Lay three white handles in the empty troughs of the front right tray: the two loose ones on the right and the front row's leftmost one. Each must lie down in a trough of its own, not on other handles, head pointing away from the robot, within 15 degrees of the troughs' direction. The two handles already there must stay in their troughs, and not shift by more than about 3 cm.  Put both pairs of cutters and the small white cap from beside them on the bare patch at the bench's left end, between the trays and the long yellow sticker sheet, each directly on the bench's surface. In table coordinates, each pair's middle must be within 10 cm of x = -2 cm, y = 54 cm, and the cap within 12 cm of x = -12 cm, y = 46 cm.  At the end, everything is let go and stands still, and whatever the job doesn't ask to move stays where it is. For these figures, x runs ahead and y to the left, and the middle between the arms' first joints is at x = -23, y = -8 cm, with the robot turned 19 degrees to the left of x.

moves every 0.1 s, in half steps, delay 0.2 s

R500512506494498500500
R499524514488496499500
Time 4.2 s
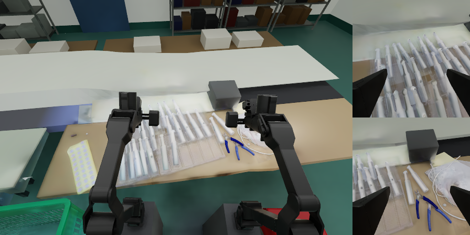C551 R575639368499564577600501500086 L463641370500565576600502497086

R494552530476492500494
R495576540466488499494
R492604554452484502490
R491618559446480504495
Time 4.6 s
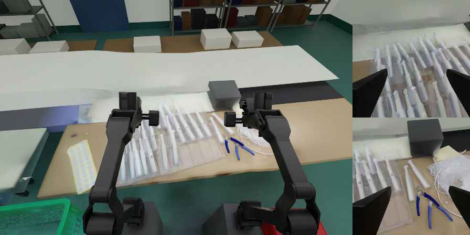C551 R574649372495575566600502505077 L463641370500565576600502497086

R491624563443480508490
R491622563445480510495
R489606557453482510494
R492592548459486511500
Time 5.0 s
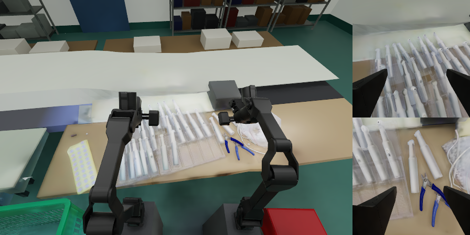C551 R573673384485594531598511516064 L463641370500565576600502498086

R495562532473492508500
R496538520484494505500
R501514512494496502500
R500506504
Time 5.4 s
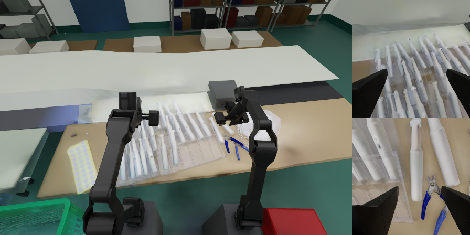C551 R572687391478597510596520520061 L463641370500565576600502498086

hold
hold
hold
hold
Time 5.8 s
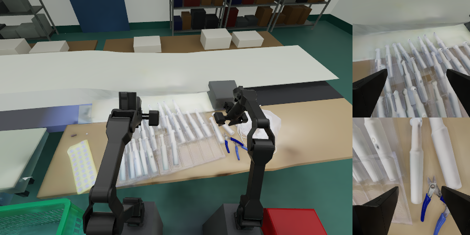C551 R571688391477597508596521520061 L463641370500565576600502498086

R496510502500500500493
R496520504500500500493
R490544505500500500486
R488562505500500500487
R488558505500502500495
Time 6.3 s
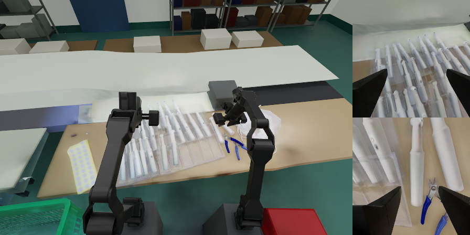C551 R571692392477597509596521521045 L463641370500565576600502498086

R490546503
R492540505
R492542503
R492536503
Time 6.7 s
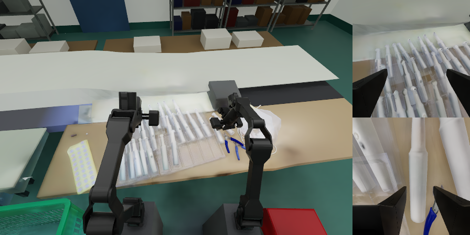C551 R568702392477597509596521520038 L463641370500565576600502498086

R494530502
R496518500
R500508500
hold
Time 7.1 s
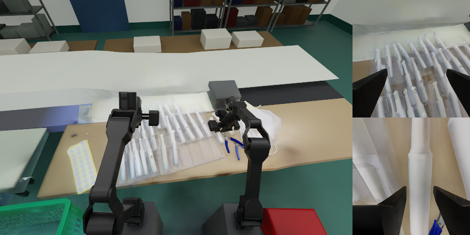C551 R567708393477597509596521521038 L463641370500565576600502498086

hold
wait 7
R498498500500500500461
R498498500500500500461
R502502500500500500473
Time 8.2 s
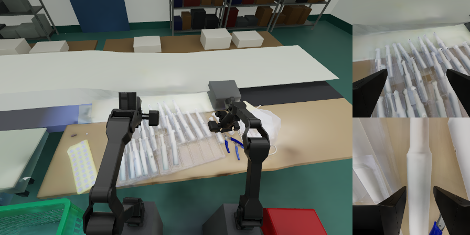C551 R567708393477597509596521520027 L463641370500565576600502498086

R502500500500500500475
R500502498500500500475
R498500500500500500475
R500486498
R500474500
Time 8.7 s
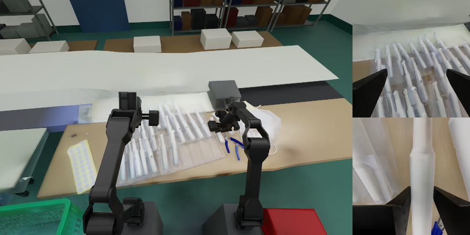C551 R567708393477597509596521520026 L463641370500565576600502498086

R502440498502502498490
R502412498
R474406474507504493490
R446414448511504487490
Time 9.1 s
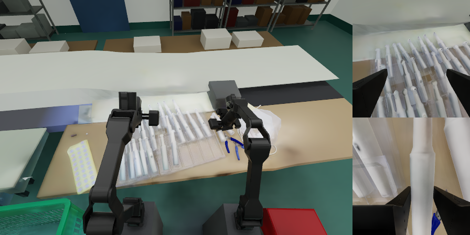C551 R567698393478597509596520519026 L463641370500565576600502498086

R416454423515500485490
R405488412517496487490
R397506408521492490490
R397504410523492492490
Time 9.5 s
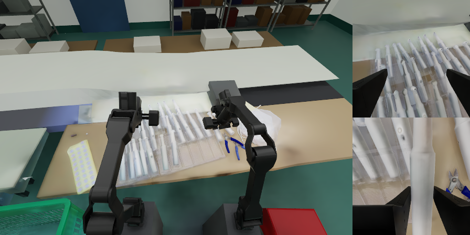C551 R553688379487598518597509521026 L463641370500565576600502498086

R410502421520492496490
R421502432518490497490
R450500454512492501490
R466500469508496501490
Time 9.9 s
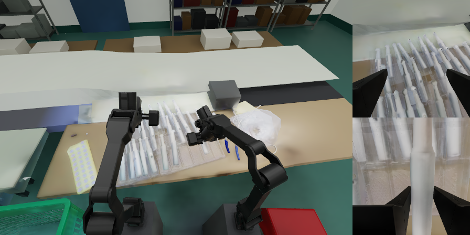C551 R534688363490595531596501528026 L463641370500565576600502498086

R487500487
R494498496
R502496502
hold
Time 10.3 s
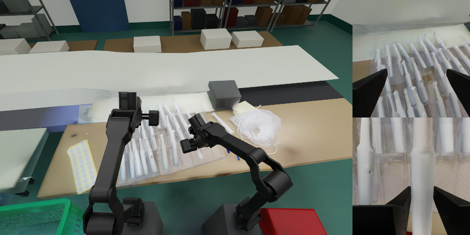C551 R530688359490594534596500529026 L463641370500565576600502498086

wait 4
R500514504
R497526510
R497544518
R494554522
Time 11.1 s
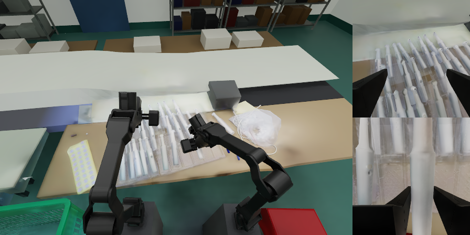C551 R530690360490593534596500530025 L463641370500565576600502498086

R495548516500498500490
R499540508
R500530504
R498528502
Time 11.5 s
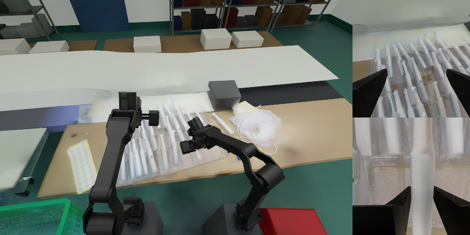C551 R529699363490593534595499530025 L463641370500565576600502498086

R498516502500500500516
R500506500500500500516
R500502498500500500515
hold
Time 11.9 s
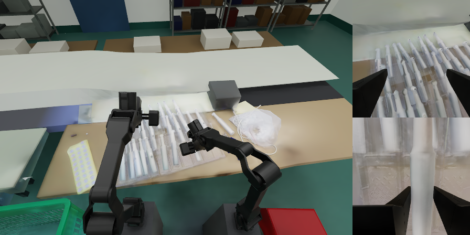C551 R529703363490593534595499530042 L463641370500565576600502498086

hold
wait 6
R500488496
R503476490500498500500
R509442483500494500500
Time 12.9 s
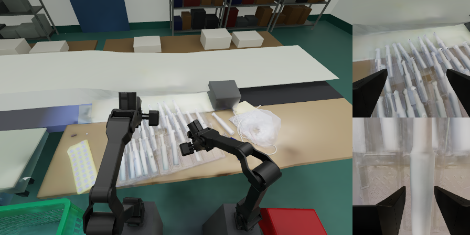C551 R529702363490593534595499530040 L463641370500565576600502498086

R514420471498492498500
R549426510496494494500
R582448551495496490500
R604476582493496489508
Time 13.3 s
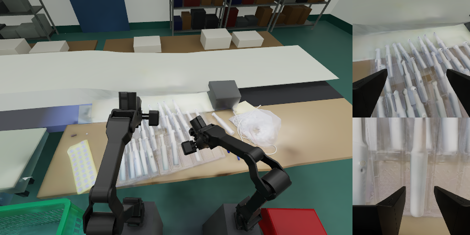C551 R533689360490594533594498534040 L463641370500565576600502498086

R601494588491494489508
R603502594491492491507
R603502594493490493500
R603502596492488495506
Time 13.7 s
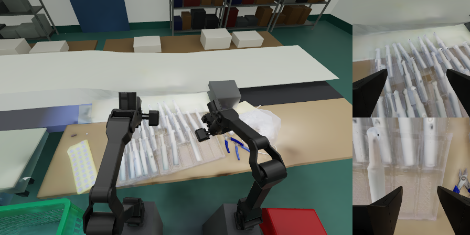C551 R554687378495596527592494538050 L463641370500565576600502498086

R601500596492486495505
R588498583494484498505
R575500570496484498500
R550502548496490498500
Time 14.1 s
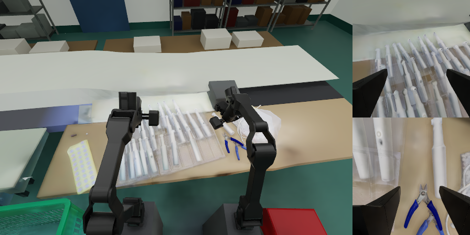C551 R574687397495598521588495546056 L463641370500565576600502498086

R532500531498494500500
R511500513
R504502504
hold
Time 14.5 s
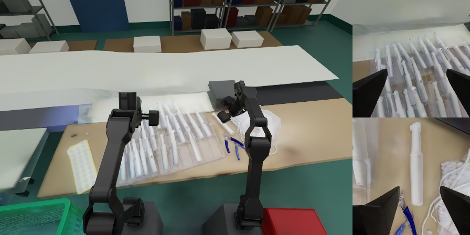C551 R581687404493598520586496551058 L463641370500565576600502498086

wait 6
R500512502498500500500
R498524504496500500500
R498548504492500501487
R497562508490500501487
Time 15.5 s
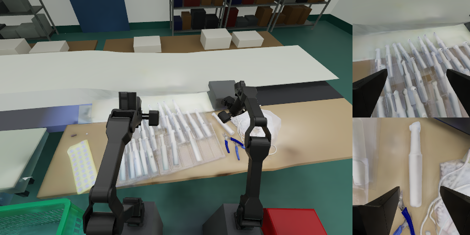C551 R581690404493598518585496552058 L463641370500565576600502498086

R499560508490502499495
R498548506494500500500
R500538506
R498542504498500500500
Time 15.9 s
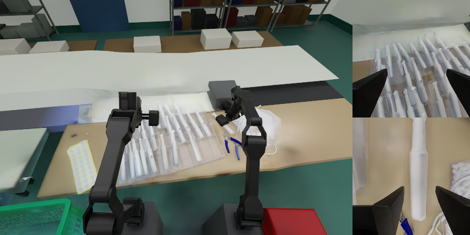C551 R580701405493599513586500552042 L463641370500565576600502498086

R498538504
R498532504
R500514502
R500506500
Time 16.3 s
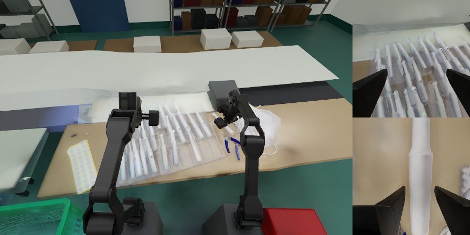C551 R580708406493599512586500552042 L463641370500565576600502498086

hold
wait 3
R500496500 L492506495496498502500
R500492500 L485514489494498502500
R502494500498500500460 L466532475484496505495
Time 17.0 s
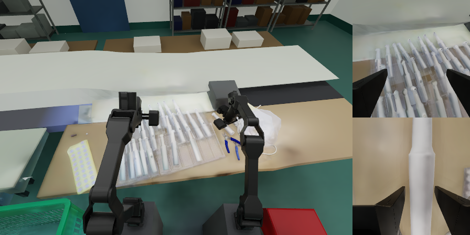C551 R580709406493599512586500552042 L462641370500566575600502498086

R500498500498500500460 L453546464477494506495
R500502498498500500472 L434562451467490505491
R500502500500500500475 L422574442464486503500
R500502500500500500475 L417578437460482499491
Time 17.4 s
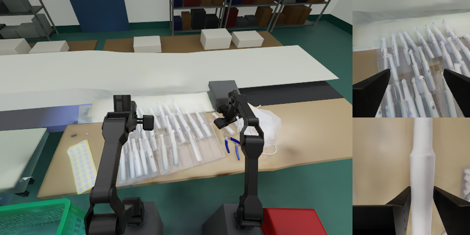C551 R580708406493599511586501552025 L455648364495574567600506501078

R500502500500500500475 L417578437460482497500
R500488498502500500490 L417576437462482493491
R500474498504502500490 L417576437465480489500
R498434498510504501490 L430566446471482488493
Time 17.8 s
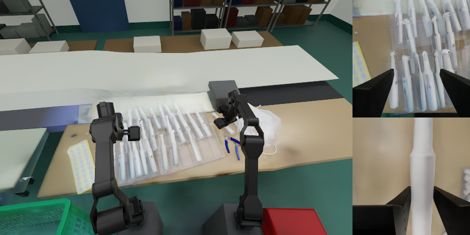C551 R580708406493599511586500552025 L436664350489590541599506513068

R498404496516506499490 L442556453475484486500
R471404464518512501490 L462536471485490491500
R443420433520518504490 L476524480491494493500
R417462407516520505490 L491510493
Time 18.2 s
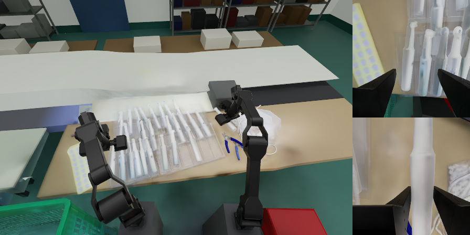C551 R579692403494598520588496547025 L423675341493597524597501523060

R410490397511518507490 L496504498
R406506390507514509490
R406506392509512511490
R417504403509508509490
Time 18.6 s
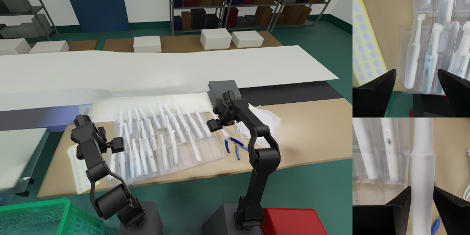C551 R561688383493596528593496535025 L422676340494597523597500524060

R427502414507506509490
R450500442504502506490
R469498465504500506490
R487496487
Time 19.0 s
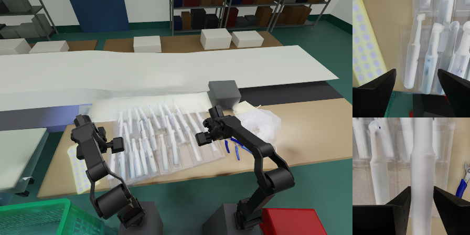C551 R546688366490594533595500531025 L422676340494597523597500524060

R494498496
R500496502
hold
hold
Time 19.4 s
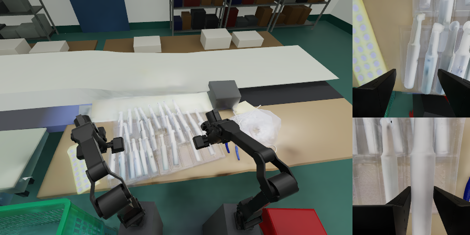C551 R545688364489593534595500531025 L422676340494597523597500524060

R498510506 L499512492500504500500
R497522512 L497524488500508500500
R493544515 L495556482500516500494
R492554519 L492580475500522502494
R495550516 L495578490500514502486
R497540508 L495562508500504500493
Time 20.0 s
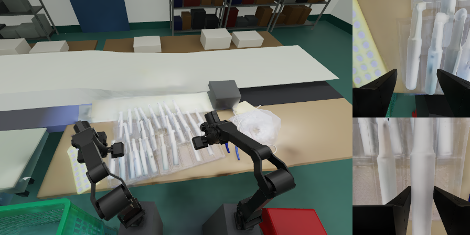C551 R544696367489593534595500531025 L422687336497597523599500514051

R500530504 L499552514500500500495
R500528502 L499548512500500500506
R500516500500500498516 L499538510
R500504500500500500516 L497532510
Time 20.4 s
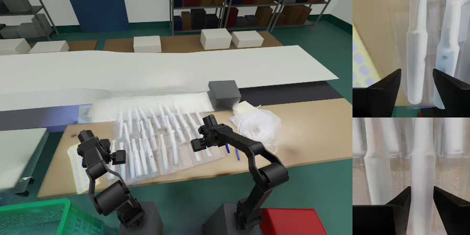C551 R543702368489593534595500531025 L421698338497597523599500512043

R500500500500500500515 L498518506
L498506502
hold
hold
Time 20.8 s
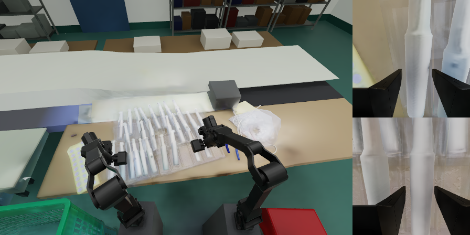C551 R543703368489593535595500531040 L421702339497597523599500512043

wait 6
R502488494 L500498500500500500460
R503474490 L502502498500500500460
R510442477 L500500500500500500471
R515416467500498500500 L502500500500500500474
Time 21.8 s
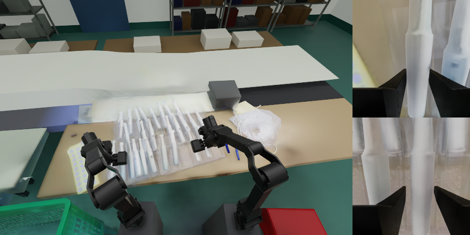C551 R544701367489593534595500531040 L421702339497597523599500512027

R549406462496498500500 L500498500500500500474
R585410463492502499500 L500500500500500500474
R613424463490508501500 L502488500
R621434466492512503500 L506476498
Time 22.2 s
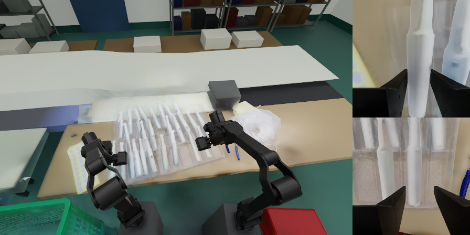C551 R553684360489594531595501530040 L421702339497597523599500512027

R629448462494520504500 L510442497500498500490
R630454460496530504500 L516418495
R630462456498538502500 L540394499498494498490
R632466452500544502500 L562390499494492496490
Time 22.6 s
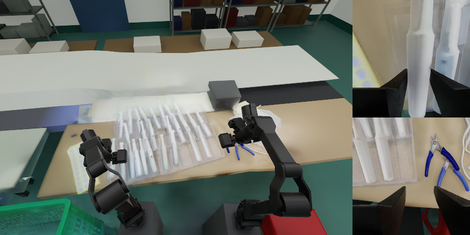C551 R578673353490596528598505517040 L423692338497597523599500513027

R632472450500548502500 L592416509494492498490
R633474448500552502500 L609448515492492497490
R631474446500552500500 L619482519492494497490
R633478446500552500500 L617498521496494500490
